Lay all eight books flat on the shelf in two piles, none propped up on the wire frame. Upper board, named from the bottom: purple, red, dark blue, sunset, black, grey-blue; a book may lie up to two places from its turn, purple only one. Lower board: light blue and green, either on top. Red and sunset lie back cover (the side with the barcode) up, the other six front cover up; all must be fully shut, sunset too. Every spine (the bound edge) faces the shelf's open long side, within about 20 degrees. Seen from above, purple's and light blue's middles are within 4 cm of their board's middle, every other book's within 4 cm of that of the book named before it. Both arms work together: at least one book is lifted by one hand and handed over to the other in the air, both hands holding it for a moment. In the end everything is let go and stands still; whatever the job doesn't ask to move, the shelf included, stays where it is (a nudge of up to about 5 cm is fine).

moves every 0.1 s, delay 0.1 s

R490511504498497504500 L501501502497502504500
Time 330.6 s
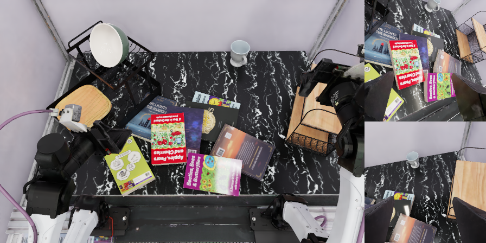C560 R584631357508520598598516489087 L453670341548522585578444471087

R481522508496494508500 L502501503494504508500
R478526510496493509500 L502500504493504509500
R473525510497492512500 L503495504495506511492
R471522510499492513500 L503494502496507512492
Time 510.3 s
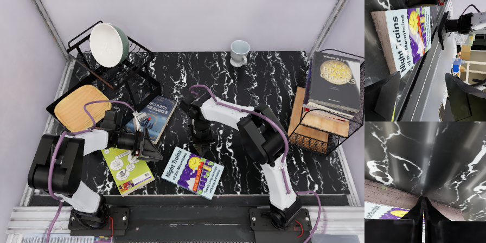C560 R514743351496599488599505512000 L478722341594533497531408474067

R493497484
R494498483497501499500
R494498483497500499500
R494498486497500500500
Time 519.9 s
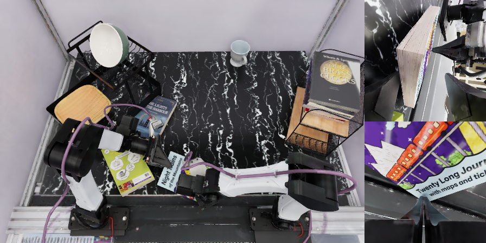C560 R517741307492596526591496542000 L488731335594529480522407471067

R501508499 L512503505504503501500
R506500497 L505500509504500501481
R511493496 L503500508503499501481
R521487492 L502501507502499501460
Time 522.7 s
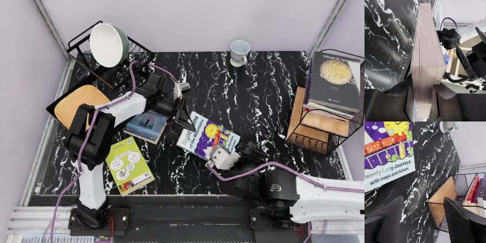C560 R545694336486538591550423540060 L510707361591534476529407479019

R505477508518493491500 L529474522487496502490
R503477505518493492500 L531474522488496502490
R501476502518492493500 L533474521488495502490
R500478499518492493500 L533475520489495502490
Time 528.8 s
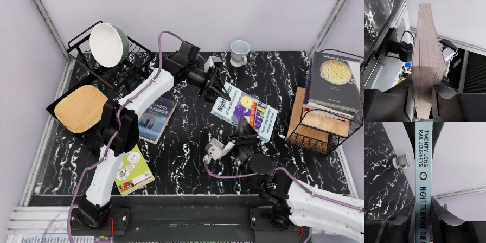C560 R542683355472499596529405508019 L537683373591525467529405508019

R500498500 L500500500501500501540
R500498500 L500500500501500501540
R500498500 L500500500501499501540
R501497500 L500500501501499500508
R501497500
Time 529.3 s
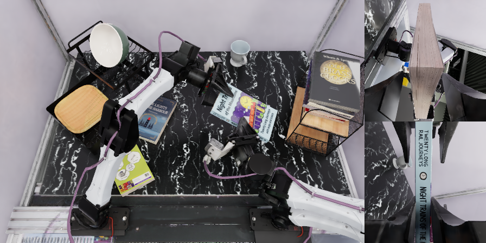C560 R542683355472500596528404508019 L537682373591525467530405509060

R501497500
R501497500
R501498500
R501498500
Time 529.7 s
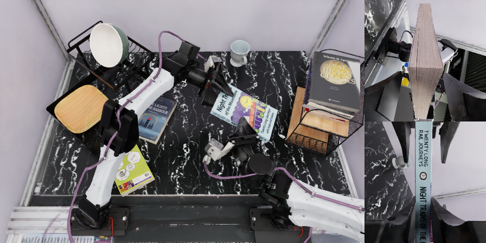C560 R542683355472500596527404507019 L537682373591525467529405508062

R501498500
R501498500
R501498500 L486495504502500500500
R501498500 L472491508503500499500
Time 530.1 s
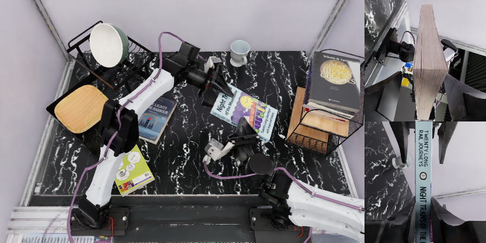C560 R542683355472499596527404507019 L537683373591525467530405508062

L471491507503500499500
L462486511504500498500
L458481509505502497500
L458479505505503496500
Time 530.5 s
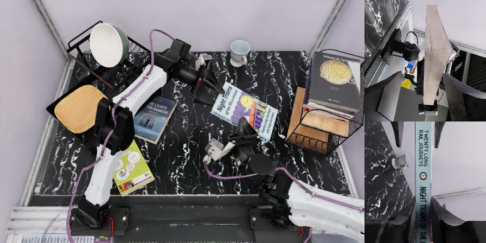C560 R542682355472499596528404507019 L529683377591528471531405507062

L455480504505504495500
L454489503502505496500
L466493500499505497500
L477508493501505501500
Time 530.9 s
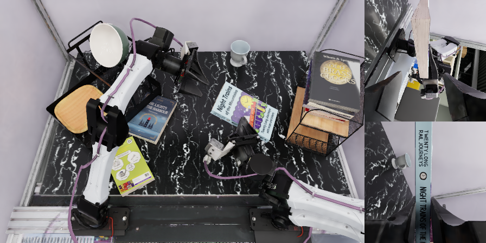C560 R542682355472499596528404507019 L516673381592528475528404495062

L485527485500504508500
L485537480505503513500
L481533478513503516500
R504505510497506501490 L475525475520504517491
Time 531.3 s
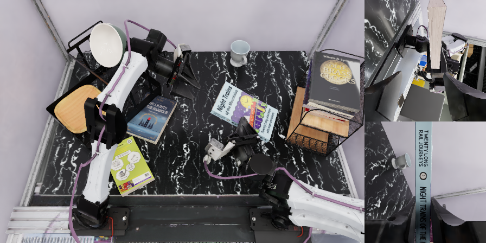C560 R542682355472499596528404507019 L509680379590535474535406494062

R507509520495511501490 L473521477524505518491
R511515532492517501490 L470527479524506519484
R514518539491521502490 L469534483522506520490
R513514528493517503490 L478531491516506516493
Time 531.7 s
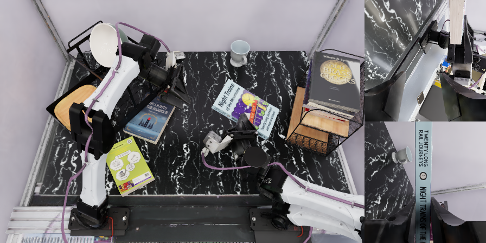C560 R543685361481504598527404509019 L501684371582554481549417474048

R515513527495518504490 L476531494516506516490
R517510528496519506490 L474530495516506516490
R514510526497518505490 L476527493513505514492
R518515529496520503490 L473524495514506514489
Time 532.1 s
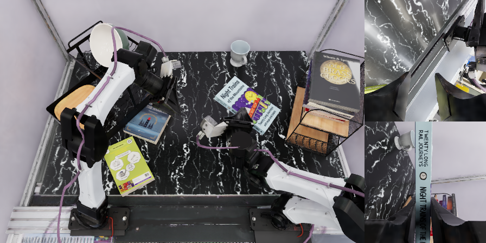C560 R546691371496512599528405513019 L493692367572568487559430461036

R519517529496521503490 L471523498516506515490
R517514527497519503490 L473524498513506514493
R521516529497521502490 L468526498513506516489
R524518528497522501490 L465526500514506516490
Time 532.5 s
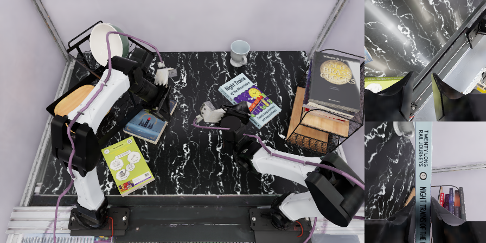C560 R549696381511518598531406513019 L486697365562578494565444450025

R523516525498521500490 L467525500512506515492
R527518525498523499490 L463525500513507516492
R530519523497524498490 L459525503514507517492
R528515520498522498490 L462524502511506516495
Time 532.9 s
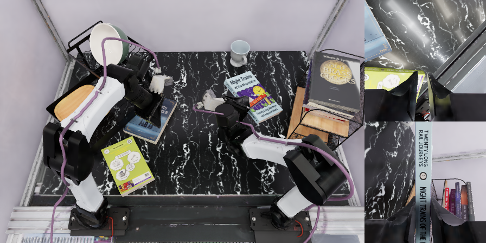C560 R553701389525520595533406512019 L478702363553585500568457441014

R533517520498523496490 L460523502512507517494
R535520518496524494490 L458523504513508517494
R532519514496522493490 L462522503511508516500
R534521516496523493490 L460520504511508517500
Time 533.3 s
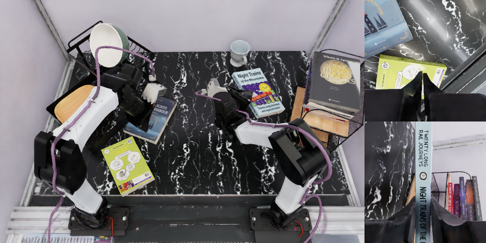C560 R559705398541521589535406506019 L468708361541591509570475433000

R534522515495524492490 L460519506512509517500
R531520512496522492490 L464518505510508516500
R535524511495524491490 L462517505511509517500
R537528507494525490490 L461516508512509517500
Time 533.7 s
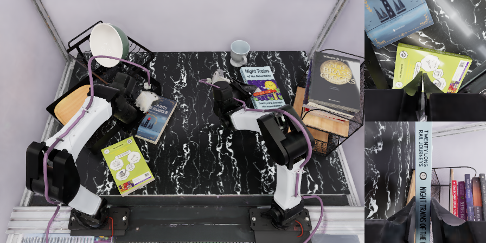C560 R567711409557520580533405501019 L456712361528594518567494426000

R534524504495523490490 L465515507510508516500
R536522497495522491490 L463515508510508517500
R537518488494520491490 L465514511510508517500
R535513486495520492490 L466515510509508516500
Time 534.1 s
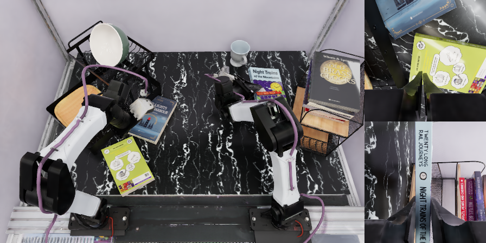C560 R575718414569519569529404498019 L447716361518594528561512421000

R527509487496516493490 L474511509506506513500
R519507486495513494490 L479511510505505510500
R512506484495509494490 L484512510503504509500
R509504485494508494490 L484514508502503508500
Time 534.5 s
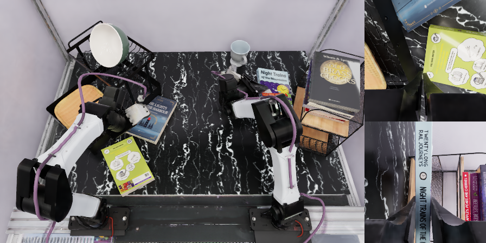C560 R581720414576518563528404495019 L440718363510593535555524420000

R509504485494508494490 L485513508501502507500
R508504485494508494490 L486512507501502506500
R508504486495507494490 L487511507500502506500
R506503489496505495490 L488512506500502506500
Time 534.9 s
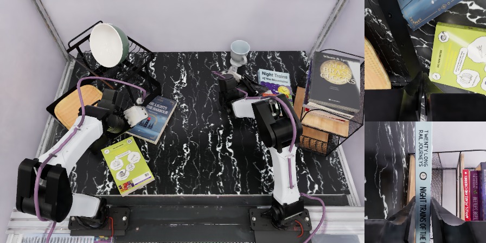C560 R581721413578519560526404496019 L437721364507592538552529420000

R505502492497504496490 L488511505500502506500
R503501494498502497490 L490511504499501505500
R502501496 L492509502498501504500
R500501498 L494507502498500504500
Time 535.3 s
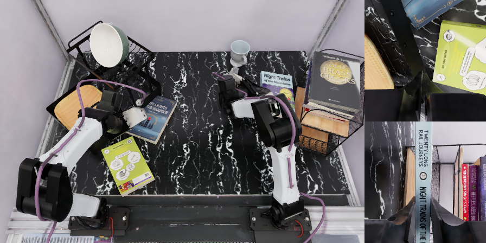C560 R583721411581517556523403497019 L435722366506592540550532419000

R500502499 L494507501498500503500
R500502500 L494508500497500503500
R501502500 L495508499497500503500
R500502500 L495507499497500503500
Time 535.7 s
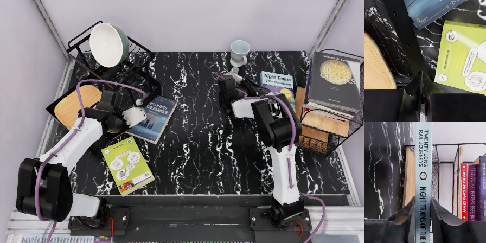C560 R583720411581517556522403497019 L435722366505591541550533420000

R500503499 L497507499497500502500
R500503499 L498507499497500501500
R500502500 L499504499
hold
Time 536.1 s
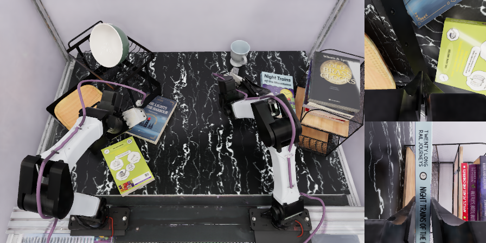C560 R583721410581516556522402497019 L434723366503592539549532419000

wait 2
R513501495500504501490
R527503490500508501490
R539504484500512501490
R549504479500515500490
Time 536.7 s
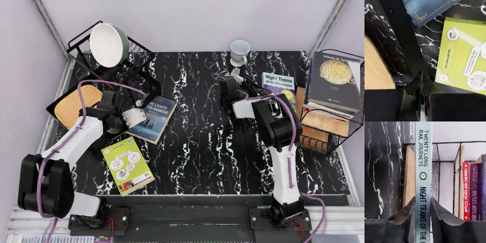C560 R586722410582517554522402497019 L434724366503592538549532419000

R536501483500512500490
R533497482501512500490
R532495482502512500490
R534497481502510500490
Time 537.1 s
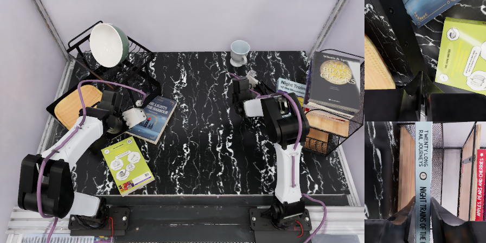C560 R598725405588518543522403496019 L434724366503592538549532419000

R536498480502509499490
R537498481503506499490
R531495488504503499490
R519490496506501500490
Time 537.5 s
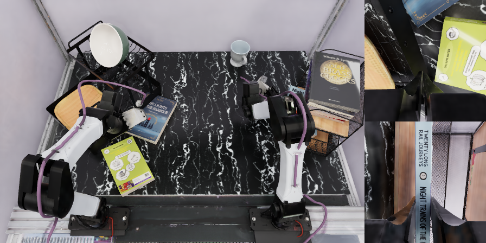C560 R609729398592519535521402498019 L434724366503593538549532419000

R515489501506499501490
R513491503506497502490
R513494502505497502490
R510496503504497502490
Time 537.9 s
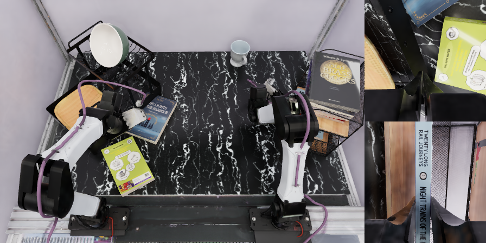C560 R615730395593517533520402496019 L434724366503593538549532419000

R508496506505497502490
R504499507504497502490
R503503506503496502490
R503506505502497502490
